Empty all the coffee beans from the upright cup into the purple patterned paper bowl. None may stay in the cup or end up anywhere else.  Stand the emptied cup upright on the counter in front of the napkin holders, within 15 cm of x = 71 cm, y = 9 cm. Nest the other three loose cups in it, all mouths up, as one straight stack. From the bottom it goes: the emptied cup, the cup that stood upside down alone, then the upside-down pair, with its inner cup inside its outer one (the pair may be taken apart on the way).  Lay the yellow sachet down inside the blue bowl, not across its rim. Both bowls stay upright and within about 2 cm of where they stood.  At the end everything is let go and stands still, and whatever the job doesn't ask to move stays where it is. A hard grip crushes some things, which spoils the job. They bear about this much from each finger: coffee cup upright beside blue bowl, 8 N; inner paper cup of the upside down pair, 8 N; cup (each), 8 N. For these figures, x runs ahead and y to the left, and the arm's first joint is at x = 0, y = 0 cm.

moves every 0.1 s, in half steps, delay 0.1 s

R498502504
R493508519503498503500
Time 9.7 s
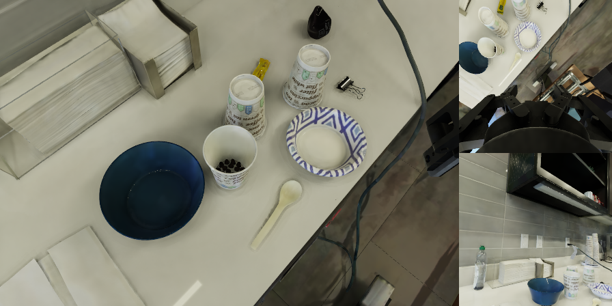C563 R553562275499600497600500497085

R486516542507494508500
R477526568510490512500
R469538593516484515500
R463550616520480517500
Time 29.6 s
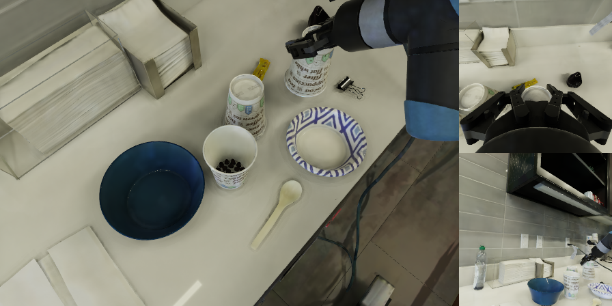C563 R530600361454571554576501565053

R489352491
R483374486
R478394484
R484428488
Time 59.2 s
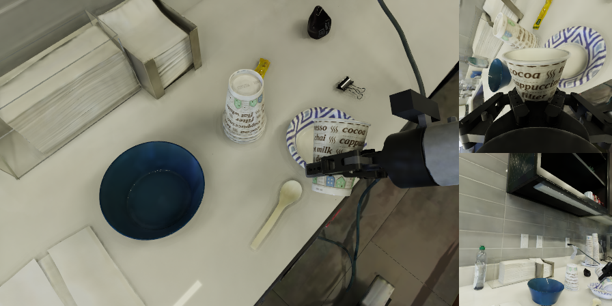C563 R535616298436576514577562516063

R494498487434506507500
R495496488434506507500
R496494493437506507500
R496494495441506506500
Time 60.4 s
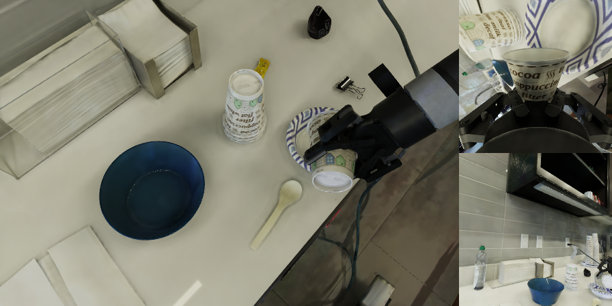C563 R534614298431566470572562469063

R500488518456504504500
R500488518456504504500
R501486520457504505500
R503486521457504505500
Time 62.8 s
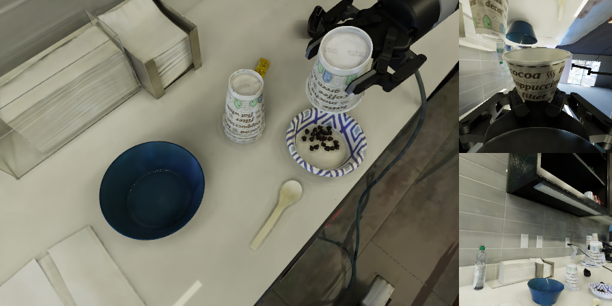C563 R527574316422504438562507422063

R455498512493500501500
R455500512
R455502512
R454504514
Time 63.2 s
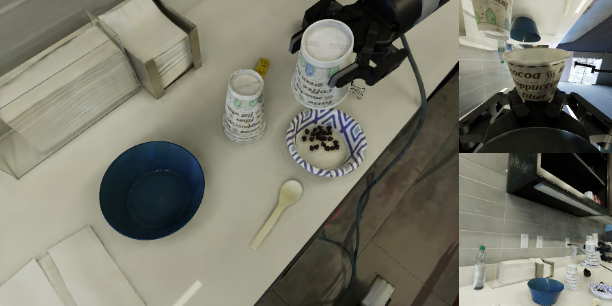C563 R522573318421502438562506422063

R454504514494498500500
R451504513
R451504513
R449506515494500500500
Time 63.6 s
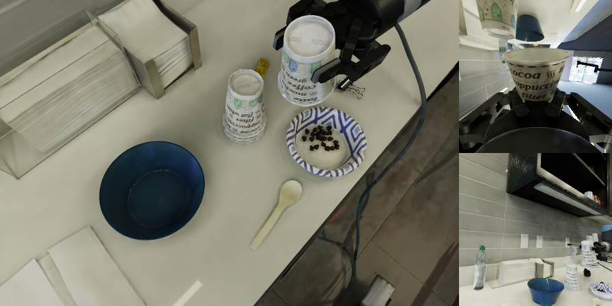C563 R517573319422501438562505422063

R449506515
R449506515
R451506513496500501500
R451506513
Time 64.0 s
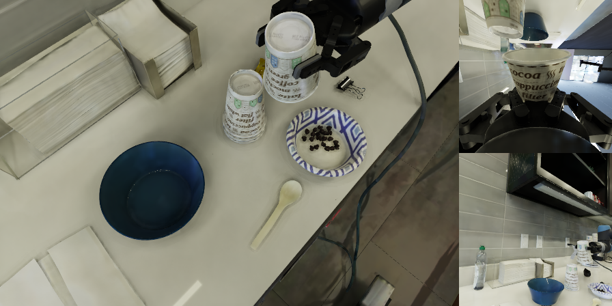C563 R511574321421501438562504421063

R452506512496500501500
R455506512494498500500
R458506510
R461504510494498500500
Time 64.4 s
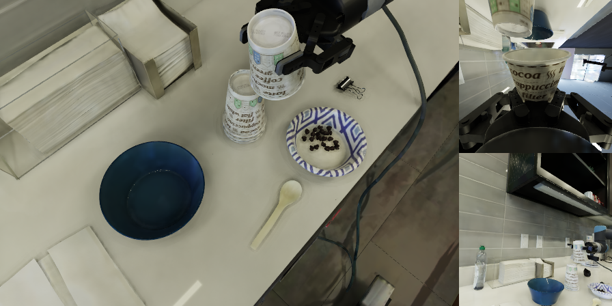C563 R506574323421499438562503421063

R465504509
R467504508
R471504506
R476506505
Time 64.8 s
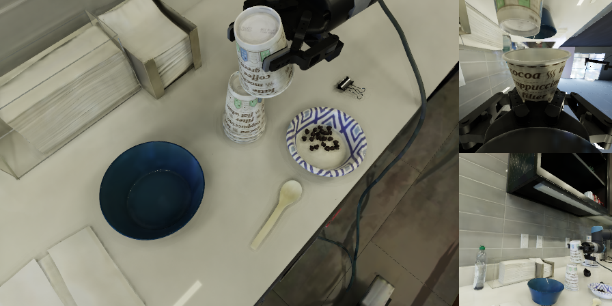C563 R502574324422499438562501422063

R477506504497500500500
R480506504
R480504504
R481504503
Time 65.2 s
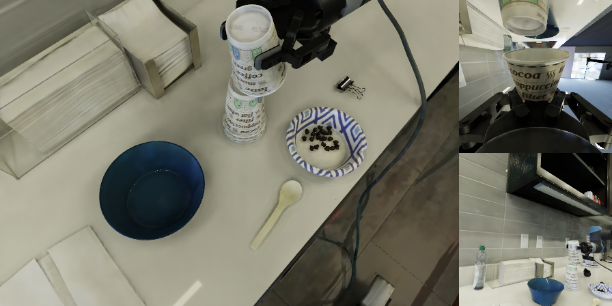C563 R500574325421498438562501421063

R483504502
R483504502
R486504502498500501500
R486506502
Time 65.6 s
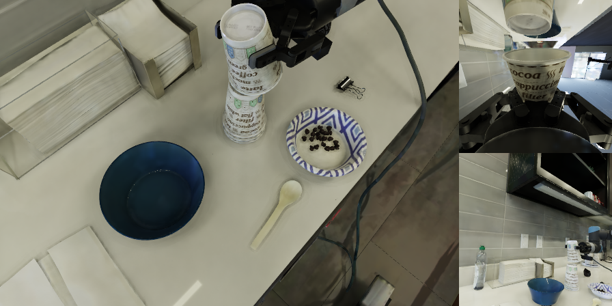C563 R498574326421498438562501421063

R487506501
R487506501
R487504501
R487504501497498500500
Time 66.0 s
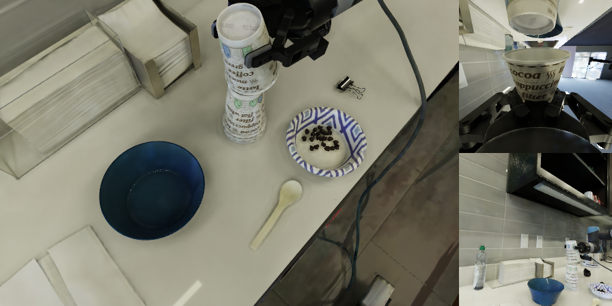C563 R497574326421498439561501421063

R489504502
R489504502
R490504501
R489504499
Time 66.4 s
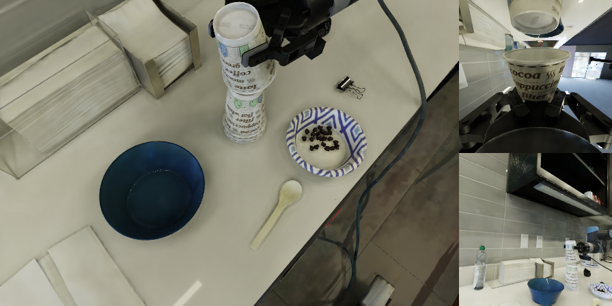C563 R496574327421498438562500421063

R489504499
R489506499
R492506499
R492506499
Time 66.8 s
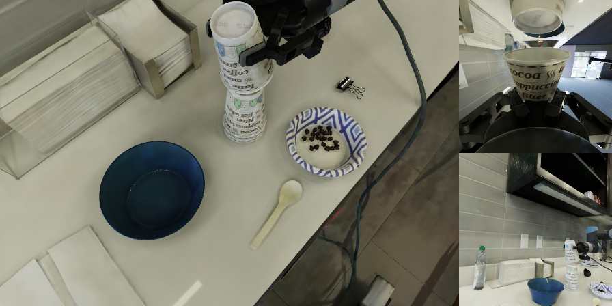C563 R495574327421498438562500421063

R494504500
R496504498
R496504498
R496504498
R496504498
R496504498
R499502498
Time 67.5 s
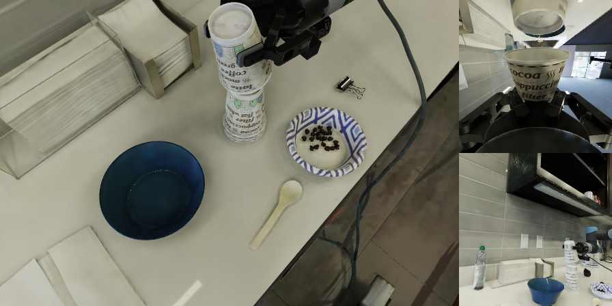C563 R494575327422497438562500422063

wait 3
R503512500498500501500
R504522502497500503500
R505534503
R507542505495500504500
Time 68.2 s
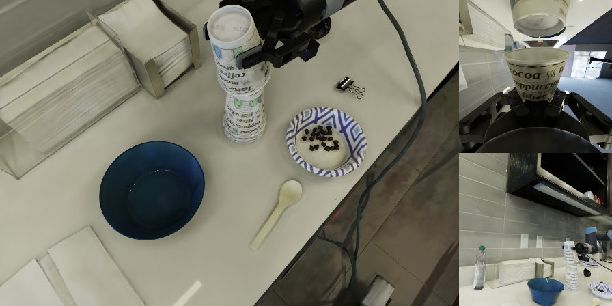C563 R494576327422496438562500422063

R507536505
R508538503
R508540503497502503500
R510544505497502503500
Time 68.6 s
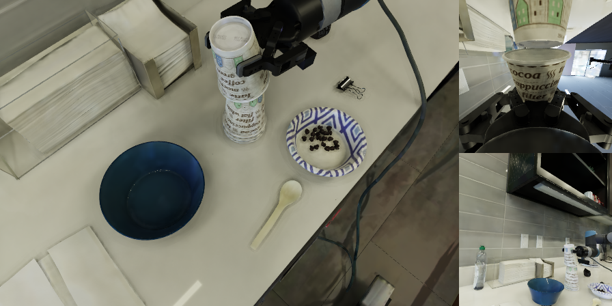C563 R495581327422495438562500422063

R510546505497502505500
R510540505
R505542503498500501500
R503542500
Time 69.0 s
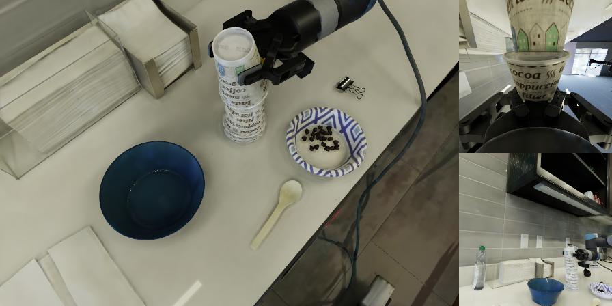C563 R495586327422493438562500421063

R500546497500500497500
R500538497
R492534491505500493500
R484530485508500491500
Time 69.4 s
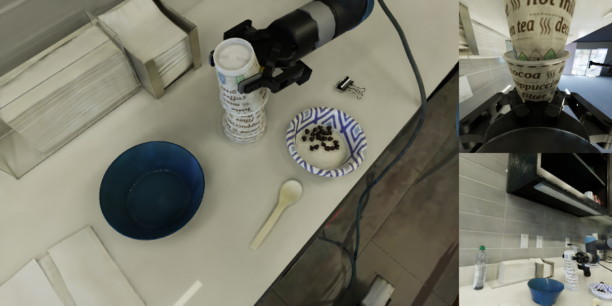C563 R495591327422494438562500421063

R476528478511500485500
R471526475512500484500
R476518478511500485500
R475518480512500484500
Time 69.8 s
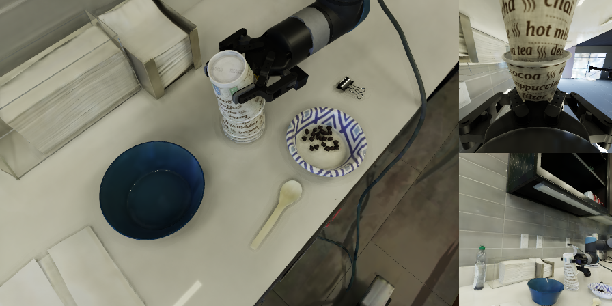C563 R492595325421501438562499421063

R473518478512500484500
R472520477514500483500
R469522474516500481500
R475516477514500485500
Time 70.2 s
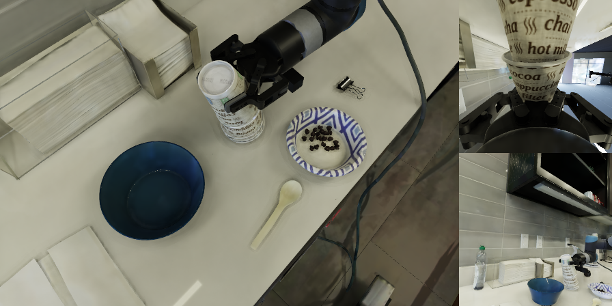C563 R489598322422509438562499422063

R476520478516500481500
R476522478519500479500
R475526480522500476500
R477524480519500479500
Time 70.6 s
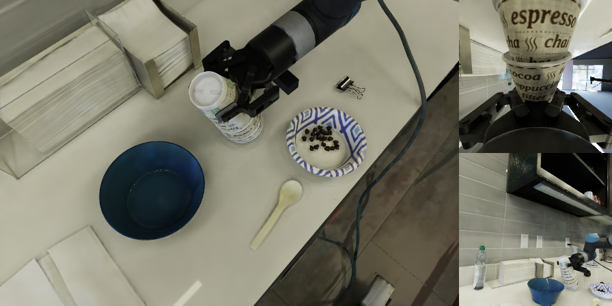C563 R486601320423520439562499422063

R480528483522500473500
R483532483525500471500
R487528488523500472500
R490534488527500466500
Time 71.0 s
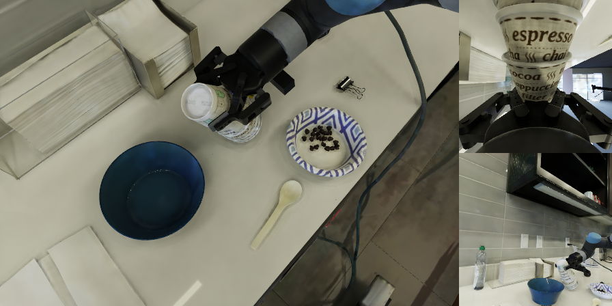C563 R483605318426533441562499422063

R492536491530502464500
R493530492526502469500
R497534497528502465500
R503536500531502463500
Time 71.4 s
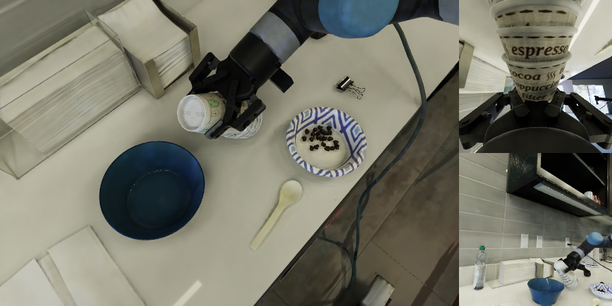C563 R482609317432549446562499421063

R504528502525500471500
R505530503525500468500
R507530505527500466500
R507528505525500471500
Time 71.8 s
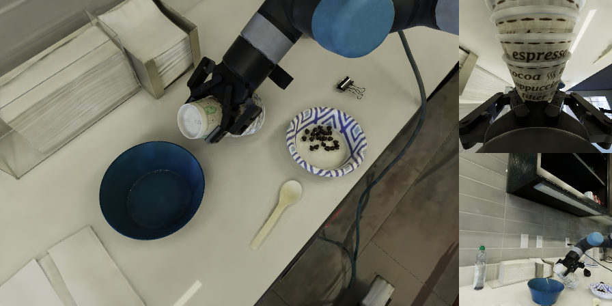C563 R483614317440564452562499422063

R510528505525500471500
R510528505523500472500
R511526506522500473500
R510524505520502477500
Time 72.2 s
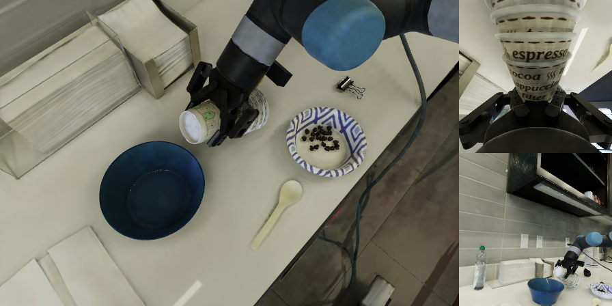C563 R483618318449575458562499422063

R508520506520502477500
R508518506519502479500
R507516505517500480500
R507516505516500481500
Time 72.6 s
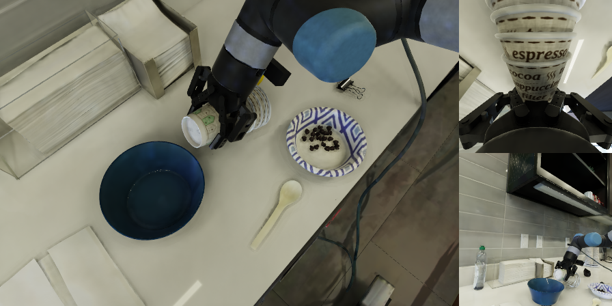C563 R484621319456582465562499421063

R507514505514500483500
R505512503514500485500
R505510503512500487500
R505510503512500487500
